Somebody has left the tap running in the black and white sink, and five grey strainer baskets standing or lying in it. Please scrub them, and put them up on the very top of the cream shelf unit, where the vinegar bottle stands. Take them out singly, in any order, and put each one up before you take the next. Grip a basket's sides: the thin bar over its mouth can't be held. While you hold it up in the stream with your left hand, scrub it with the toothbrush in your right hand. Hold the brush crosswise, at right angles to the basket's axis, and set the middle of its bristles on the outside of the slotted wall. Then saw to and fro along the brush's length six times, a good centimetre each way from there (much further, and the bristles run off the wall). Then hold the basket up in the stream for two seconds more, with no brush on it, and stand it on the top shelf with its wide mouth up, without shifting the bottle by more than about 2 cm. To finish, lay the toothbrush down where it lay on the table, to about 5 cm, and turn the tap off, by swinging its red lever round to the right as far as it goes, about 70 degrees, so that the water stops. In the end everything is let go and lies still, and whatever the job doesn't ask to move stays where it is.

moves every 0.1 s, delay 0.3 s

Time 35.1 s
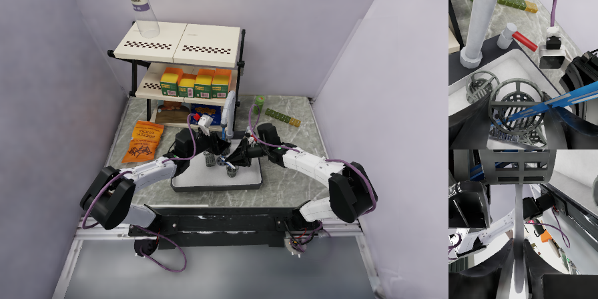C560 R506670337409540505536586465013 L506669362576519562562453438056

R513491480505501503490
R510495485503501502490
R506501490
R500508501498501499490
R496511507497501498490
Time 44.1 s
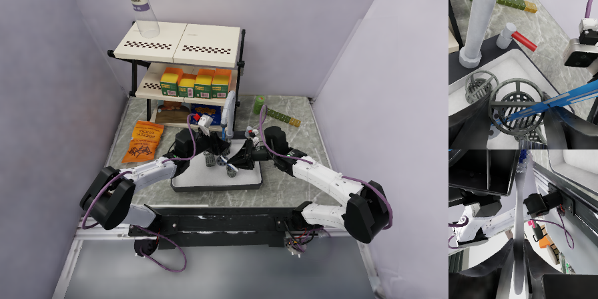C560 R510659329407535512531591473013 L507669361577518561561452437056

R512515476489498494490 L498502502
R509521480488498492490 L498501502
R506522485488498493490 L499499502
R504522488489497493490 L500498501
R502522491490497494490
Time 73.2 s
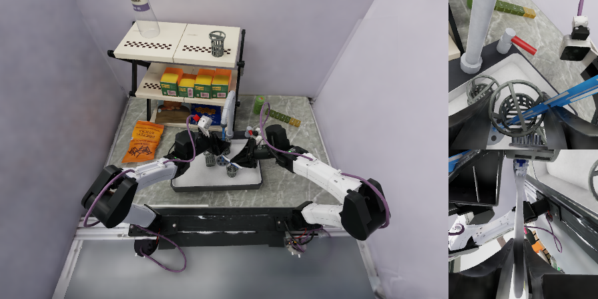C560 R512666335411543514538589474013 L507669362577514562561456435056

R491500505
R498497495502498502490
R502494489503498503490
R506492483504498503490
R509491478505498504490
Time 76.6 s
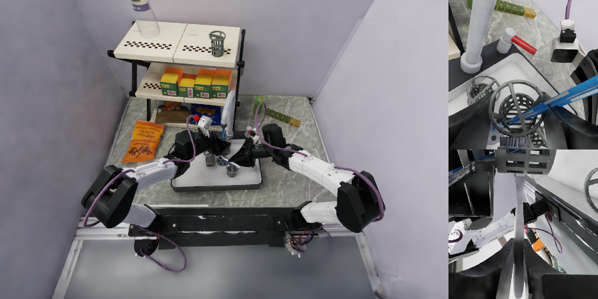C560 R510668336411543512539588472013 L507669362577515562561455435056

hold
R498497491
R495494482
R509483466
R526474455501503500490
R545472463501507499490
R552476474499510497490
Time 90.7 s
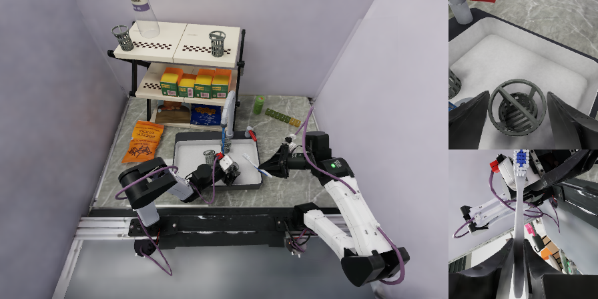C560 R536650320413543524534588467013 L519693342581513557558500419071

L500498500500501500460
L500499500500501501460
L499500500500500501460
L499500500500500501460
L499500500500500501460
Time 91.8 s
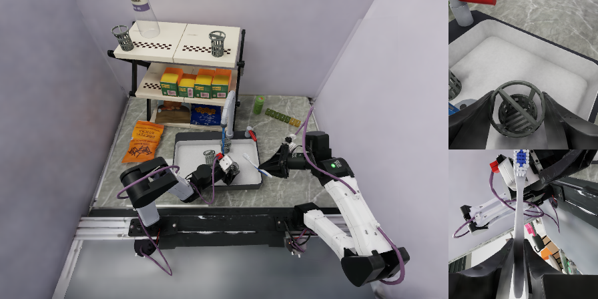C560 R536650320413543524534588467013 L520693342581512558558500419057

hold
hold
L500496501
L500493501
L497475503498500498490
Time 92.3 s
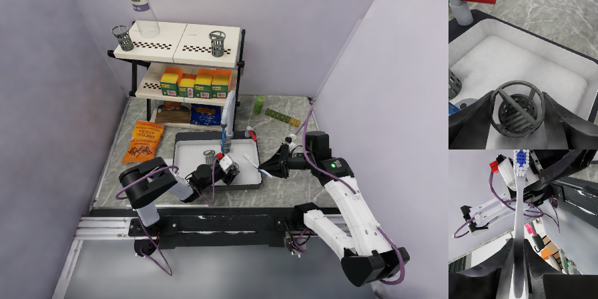C560 R536650320413543524534588467013 L520693342581513558558500419057

L495458505497499497490
L481449516488496490490
L468448527479493484490
L461463535470492482490
L463477532466494482490
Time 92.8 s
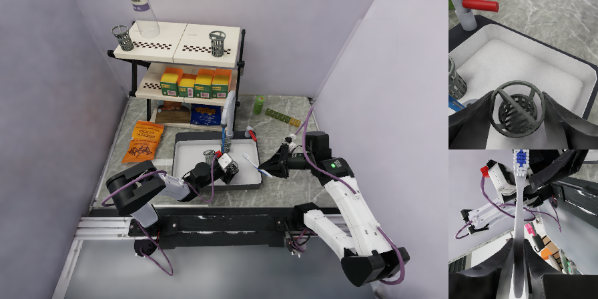C560 R536650320413543524534588467013 L518685342581512558558499419057

R493504501 L486487527470499485490
R487508502500499499490 L503491524475501487490
R467520505502497498490 L515494518483503491490
R450530508502495498490 L518498513489504494490
R443534518503496498490 L513502508493503497490
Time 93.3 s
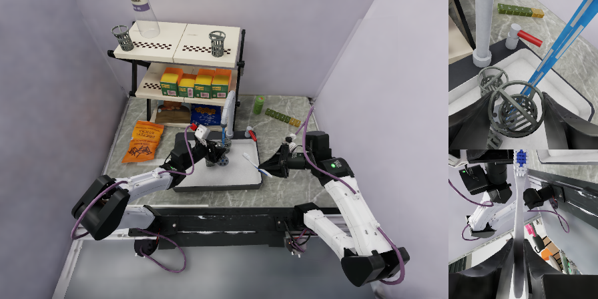C560 R535650321413543525534588467013 L502669358573512567567467433057

R445534532504500499490 L509499506496502497490
R457525541506504501490 L507496505498502497490
R467517541507505502490 L506494505499502497490
R477507534507504504490 L506494505499501497490
R481503526506502504490 L506494505499501497490
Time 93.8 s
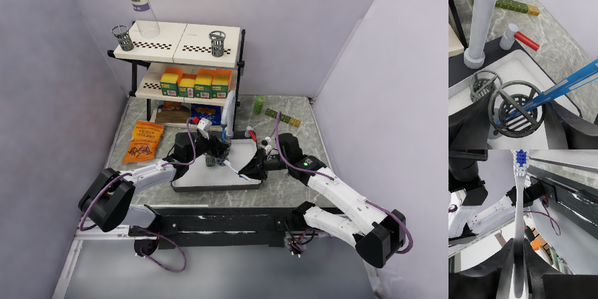C560 R518663322413548514542585470013 L505670360575516564564458436057

R485499520506501503490 L505495504
R488497515505501503490 L504496502
R491493510505501502490 L502497501
R493490507504500503490 L501498501
R494490505504500502490
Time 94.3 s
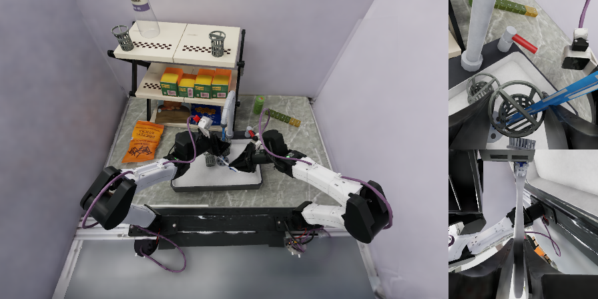C560 R511670333414548518541586470013 L507669361576516563562455436057

R495491504503500502490
R495491503503500502490
R495492503503500502490 L499498501
R495492503 L499498501
R497495502
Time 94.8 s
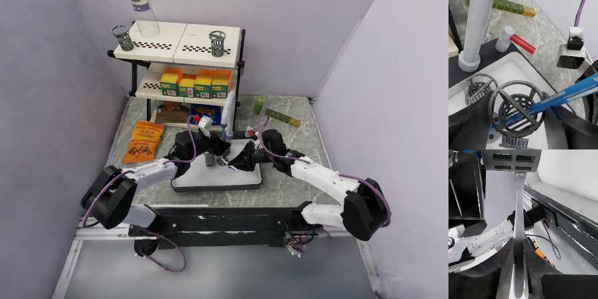C560 R510670334414547519540587471013 L507669361577516562562455436057

R498498501
hold
hold
hold
hold
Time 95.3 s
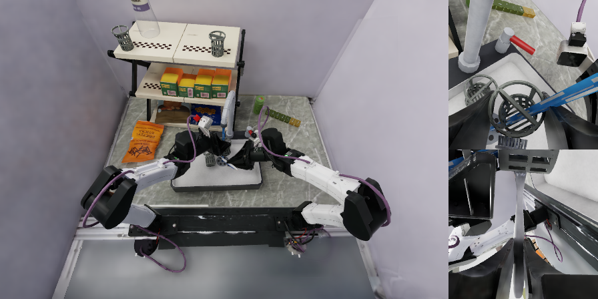C560 R509668335413544521539588473013 L507668361577515562561455435057

R502500500500501499490
R503500500500502498490
R504499500500502498490
R504499500500502498490
R504498499
R504498498
R504498498
R504498497
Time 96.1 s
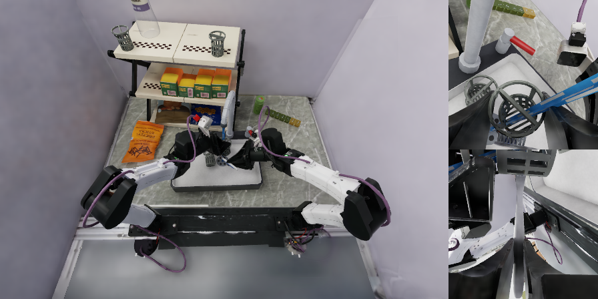C560 R509668335414545522539588473013 L507668361577515563561455435057

R504498497
R503499498
R502500499
hold
hold
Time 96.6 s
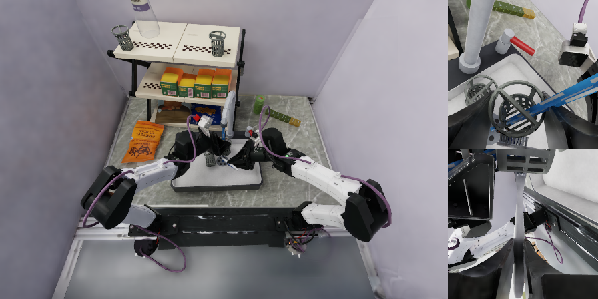C560 R509668335414546522539588473013 L507668361577514563561455435057

hold
hold
R501500501
R502500502
R502500502
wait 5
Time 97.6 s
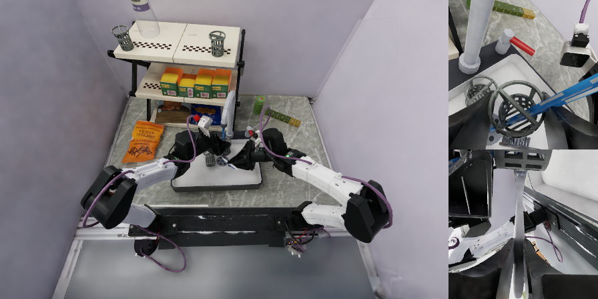C560 R510668334414546522540587472013 L507668361577514563561455435057

R497502507499500499490
R493504512498500498490
R493504512
R496506509
R504503498500501500490
R508500491501501501490
R512498486502501502490
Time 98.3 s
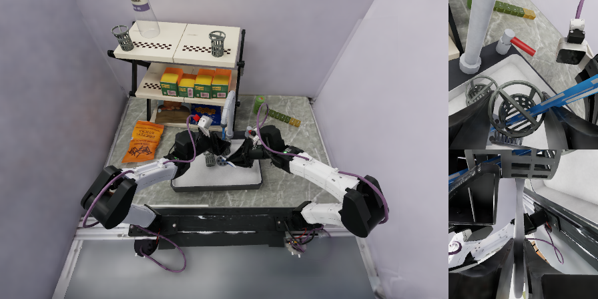C560 R508668337415547521541587472013 L507668362576514563562455436057

R515498482503501502490
R512502486
R508508492
R500515503496501497490
R496520509494501496490
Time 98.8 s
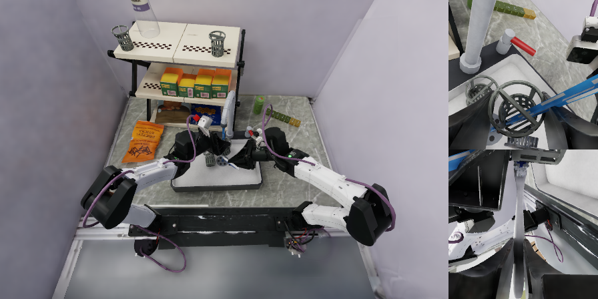C560 R510665334413544523539589475013 L507668362576514563562455436057

R492522514493501495490
R489519518493501495490 L502497499
R492513514496501497490 L502496499
R496506509 L502496499
R503502498501501500490 L501497500
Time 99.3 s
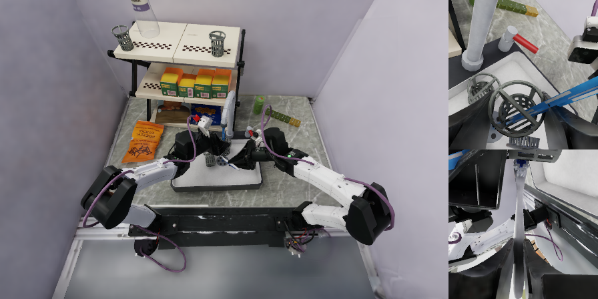C560 R510666334414546521540587473013 L506669362576516563563455436057

R508499492502501501490 L502497500
R511497487503501502490 L501497500
R515497482504501503490
R512503486
R507508492
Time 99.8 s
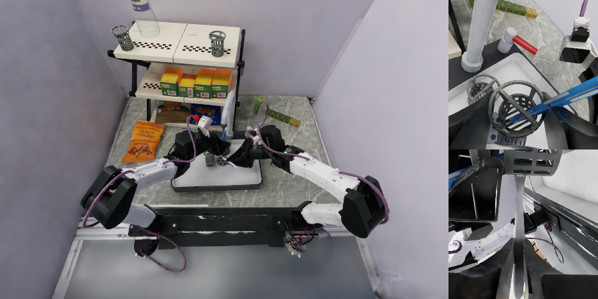C560 R509666336414547522541587472013 L507669362576515563562455436057

R499513504497501498490
R494518510494501496490
R491520515493500496490
R488516518494501496490
R492509513497501498490
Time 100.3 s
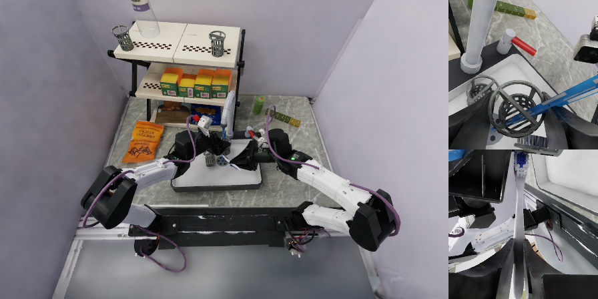C560 R511664333413544524538589476013 L507668362576515563562455436057

R496504508
R502500498501500501490
R506497492502500502490
R510495487503500503490
R514495482504501503490
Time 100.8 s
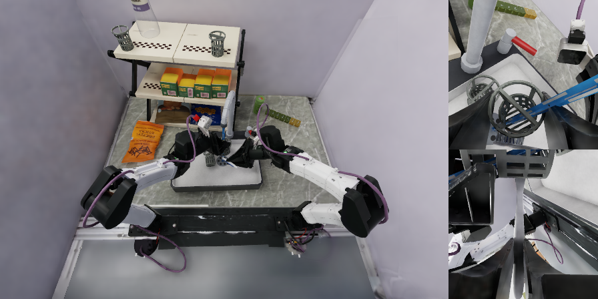C560 R509668337415548521542586471013 L507668362576515563562455436057

R511502486
R507507492
R500514503496501498490
R495519509494500497490
R491520514493500496490
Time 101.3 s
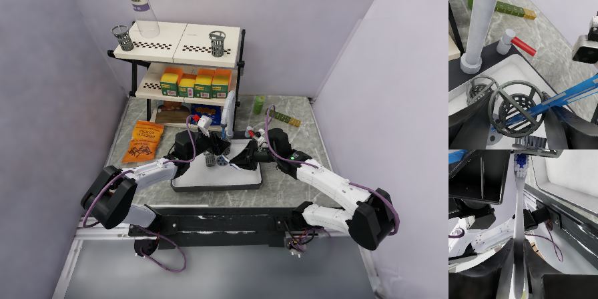C560 R511663333413543524538589476013 L507668362576514563562455436057

R488517518494500496490
R491507514497501498490
R495503508
R503500498501501501490
R507498492502501502490
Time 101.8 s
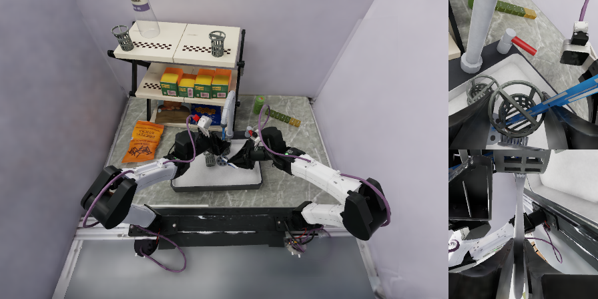C560 R509668336415548521542586471013 L507668362576515563562455436057

R511496486503500503490
R514496482504501503490
R511501487
R506506492
R499513503496500498490
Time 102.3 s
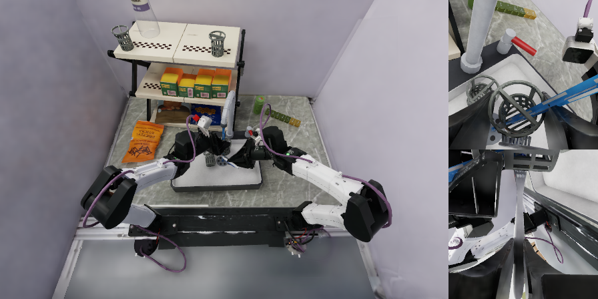C560 R510666336414547523540587473013 L507668362576514563562455436057

R494518509494500497490
R491520514493500496490
R488516518494500496490
R492507514497501498490
R495503508
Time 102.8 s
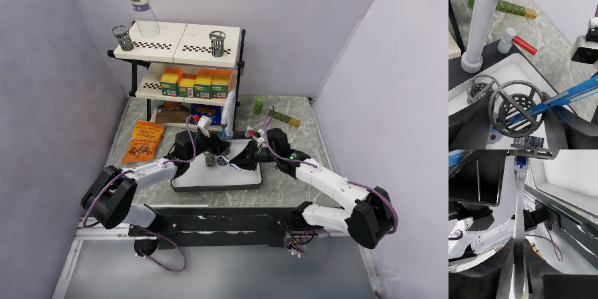C560 R511666334414546523540588474013 L506669362576515563562455436057

R503500498501501501490
R507498491502501502490
R511496486503500503490
R514496482504501503490
R511501487
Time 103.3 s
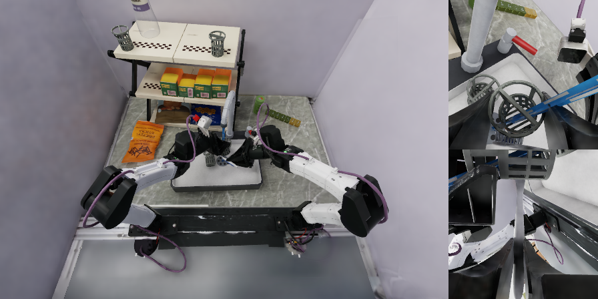C560 R509668337415548522541586471013 L506669362576515563562455436057

R507507492
R499514503496500498490
R494519509494500497490
R491520514493500496490
R488516517494500496490
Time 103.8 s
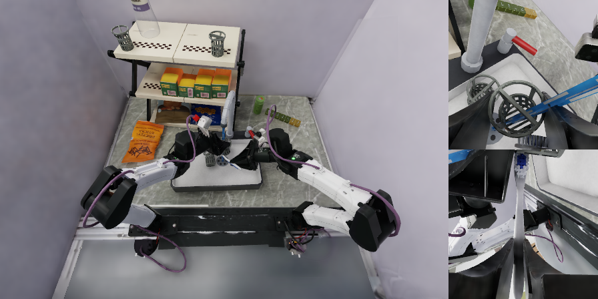C560 R512663333413543525538590477013 L506669362576515563562455436057

R491506514
R495502508
R503500497501501501490
R507498491502501502490
R511496485504501503490
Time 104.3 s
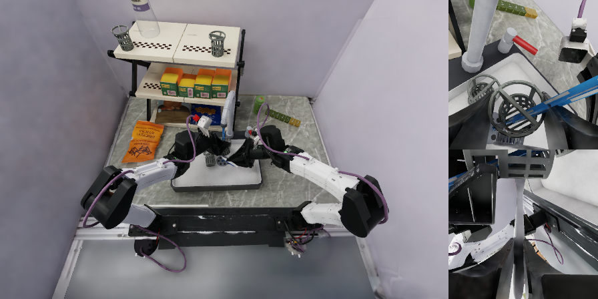C560 R509668337415548522542586470013 L506669362576515563562455436057

R514497482504501503490
R510502486
R506507493
R499513503496500498490
R494518509494500497490
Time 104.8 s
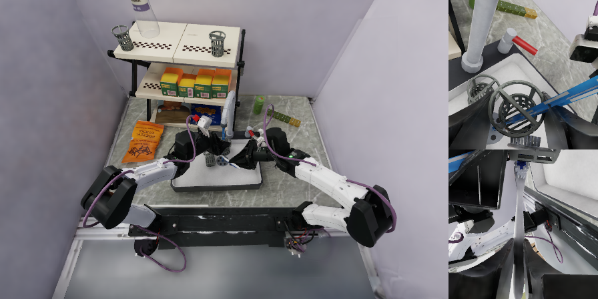C560 R511664334414544524539589475013 L506669362576515563562455436057

R494517509495500497490
R496511507497500498490
R498502503
R499499503
R499499502
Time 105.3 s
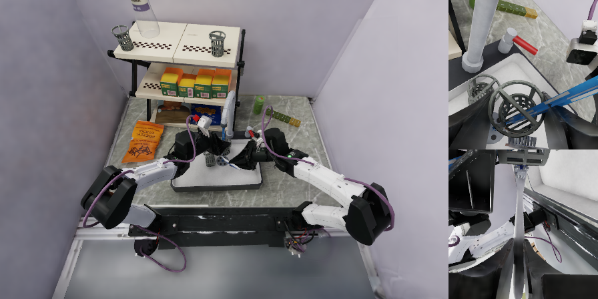C560 R511668335415547523541587472013 L506669362576515563562455436057

R499500502
R499500502
R499500502
R499500502
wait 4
R496498493
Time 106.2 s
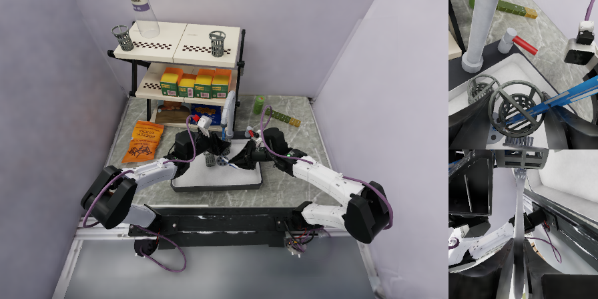C560 R511668335415547523541587472013 L506669362576515563562455436057

R492496486
R504487470
R517477455
R527474449
R531484448495501498490
R524498458492500496490 L500502500
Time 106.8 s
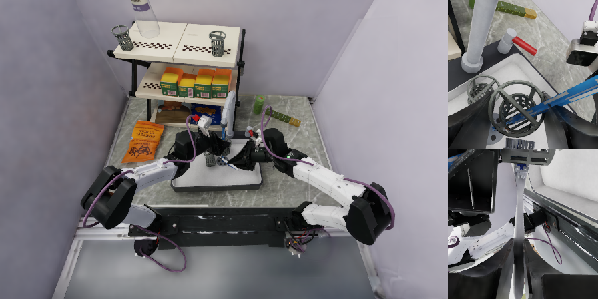C560 R510665333414546525540588475013 L506669362576515563562455436057

R519505466491500495490 L500504500
R513513474490500494490 L500504500
R510514479490500494490 L500503500
R506513485491500495490 L500502500
R504512489492500496490
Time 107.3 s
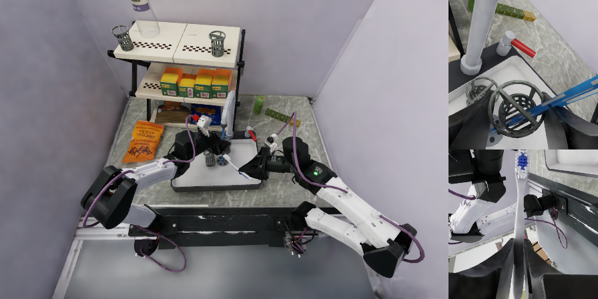C560 R519652319413540527536591480013 L507668362576513563562454436057

R502511491494499497490
R502509491495499498490
R501508491495499498490
R501508491495499498490
R501508492495499498490
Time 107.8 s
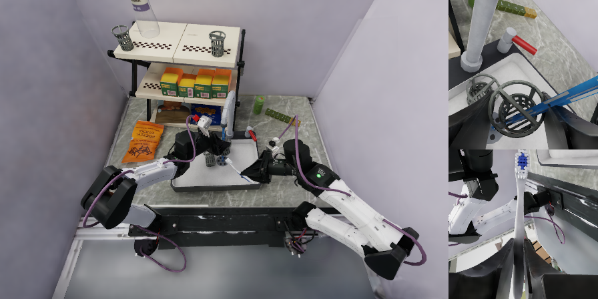C560 R521654317414544527538589476013 L506669362576515563562454436057

R501508495496500498490
R501507497497500498490
R501505498
R501504499
R500503500
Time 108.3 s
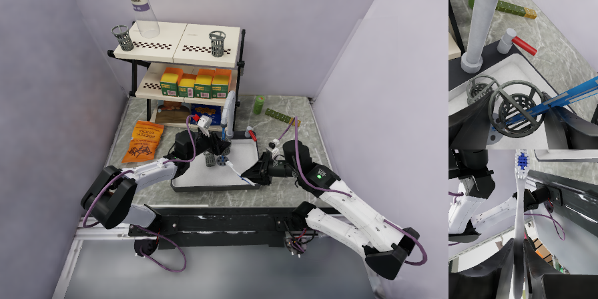C560 R521654315414546524539588473013 L506668362576515563562455436057

R500502501
hold
hold
hold
L493495503
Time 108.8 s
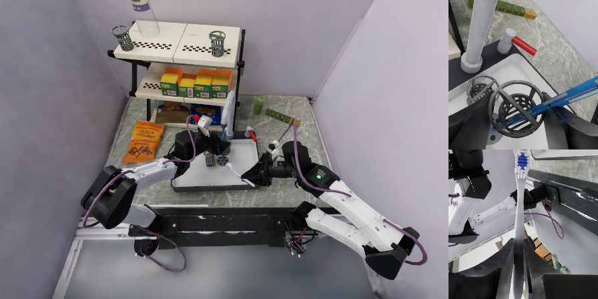C560 R521656314415547524540587472013 L507668362576515563562455436057

L487490505
L470475512
L456461517
L450442521504498501490
L455435518506497503490
L466437515506496506490
L471442515505493507490
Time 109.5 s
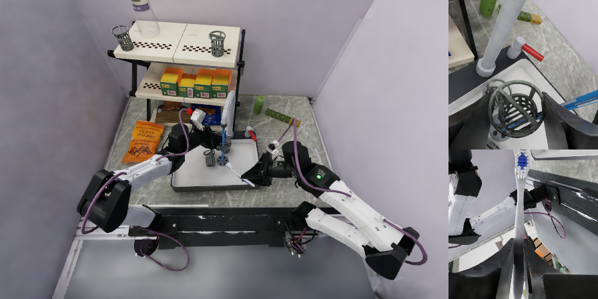C560 R521656314415547524540587472013 L498661368574514566564455438057

L474444518506490509490
L472443521507486509490
L471441525508483510490
L471443529508481510490
L471448533507480510490
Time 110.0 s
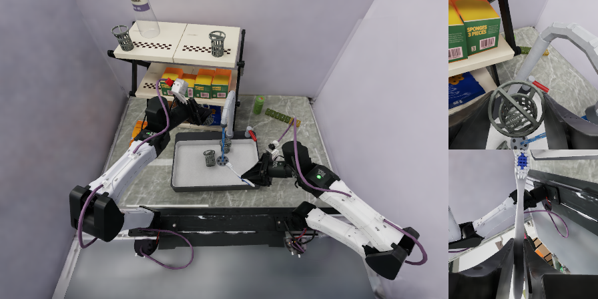C560 R521656314415547524540587472013 L488633376569506572569465436057

L470451534506479511490
L470450534507478511490
L469447533508478510490
L473454536507480510490
L477463539505481509490
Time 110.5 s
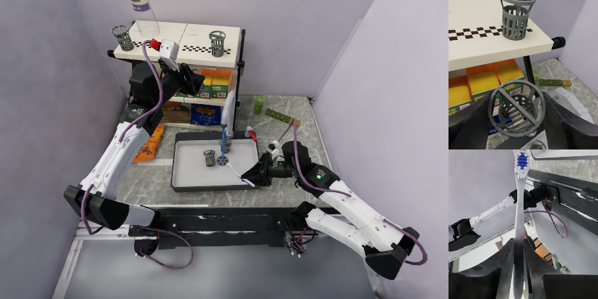C560 R521656314415547524540587472013 L480599387553495585583485447057

L486486544501485507490
L494507548498489506490
L499523548495492505490
L503527546495495504490
L502523539496496502490
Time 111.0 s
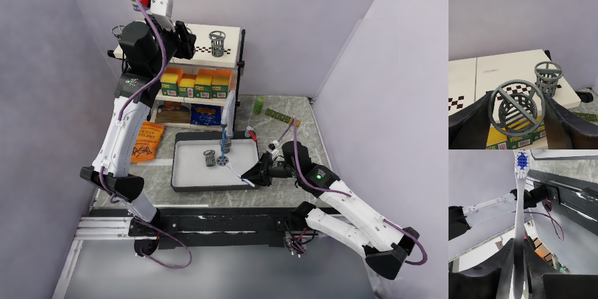C560 R521656314415547524540587472013 L475576400536483592593498463057

L501516532497497501490
L498509521498497500490
L496506514
L494509507498498501490
L493511505
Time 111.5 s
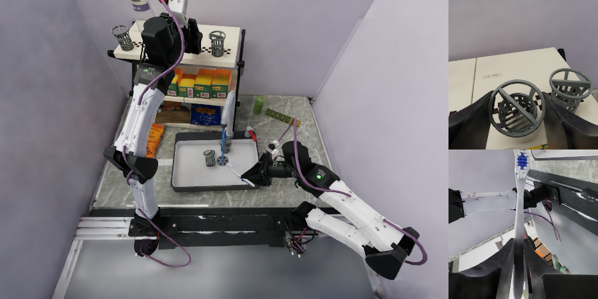C560 R521656314415547524540587472013 L478583416533488593594500466057

L494514505
L494516504
L492507499
L491503496
L492503497
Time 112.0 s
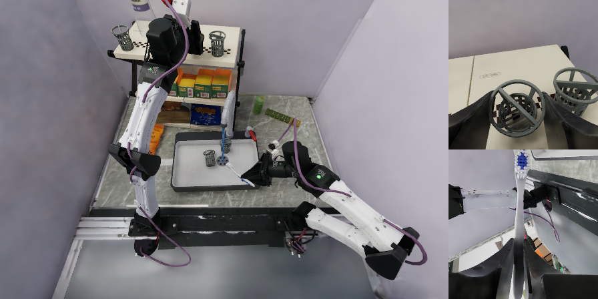C560 R521656314415547524540587472013 L479587419533490594594500467057

L492503498
L492503498499498500514
L492504499
L492503498
L493499497500498499492
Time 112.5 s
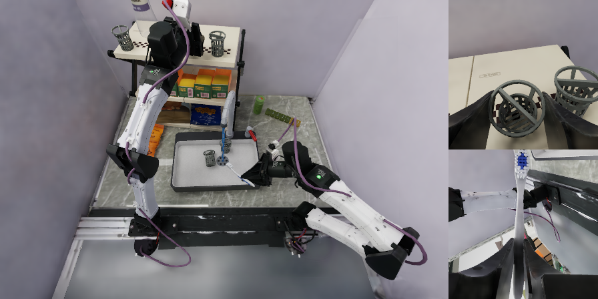C560 R521656314415547524540587472013 L479587419533488594594501467057

L493491495502499499491
L494489495502499499493
L495490497
L498495500
L500499502
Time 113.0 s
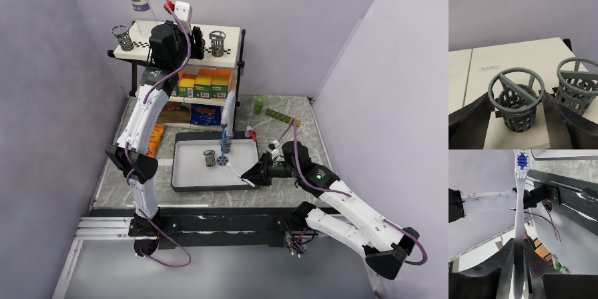C560 R521656314415547524540587472013 L479590419533491594594501467061

L501499502500500499508
L501500502500500499508
L501502502500500499507
L501504503
L501505503
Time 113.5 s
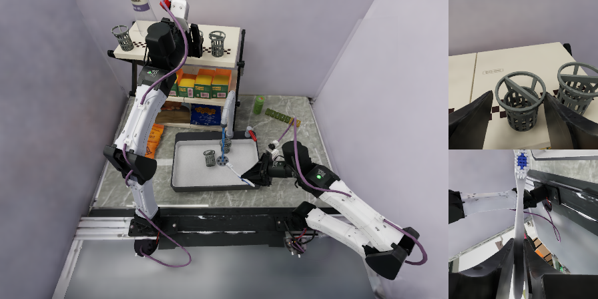C560 R521656314415547524540587472013 L478588418532489594595501468065

L501505503
L501505503
L501505503
L501506503
L501507503
L501507503
L501505502
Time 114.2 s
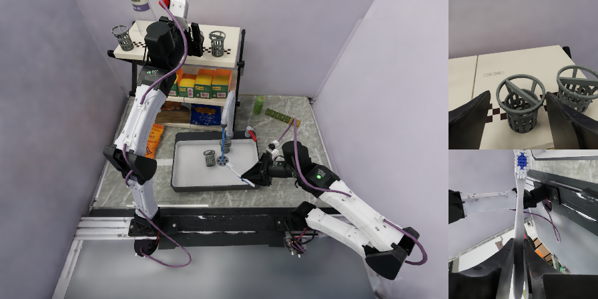C560 R521656314415547524540587472013 L478587418532488594595500468069

L501502501
hold
hold
L499501497
L498501494
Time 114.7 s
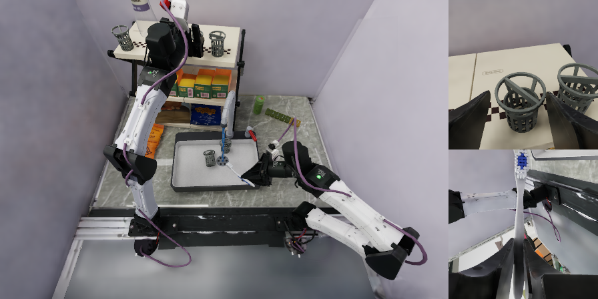C560 R521656314415547524540587472013 L478588418532489594595500468069

L494500483
L490493469
L484481451503502500500
L481469438507504499500
L480481429506514500505
L484502426503525502505
L496529432499533505507
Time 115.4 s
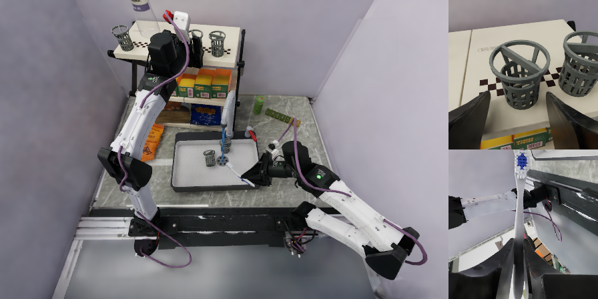C560 R521656314415547524540587472013 L476597413532497595595500468069

L511545439497537506500
L531558449497538506500
L540564457497537507500
L545563465500534506500
L545558470502530505500
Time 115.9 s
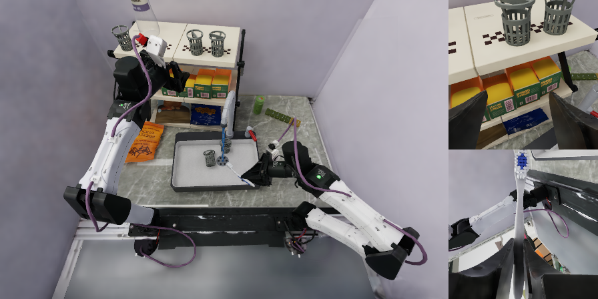C560 R521656314415547524540587472013 L466605390552501585585500448076

L548555473504528504500
L550553475505526504500
L550555480506525504500
L549562484504523504500
L547566485503523504500
